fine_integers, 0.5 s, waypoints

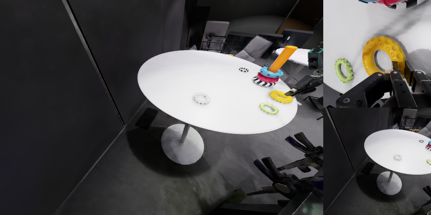R 432 -246 18, 19 58 -79, -25 -75 -61, 15. Camera 351 492 328, 62 -30 -73, -43 -90 1
43233,-24647,1849,-24553,3944,-1381,1481

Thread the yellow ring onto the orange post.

43106,-24709,2171,-24517,4008,-1393,36
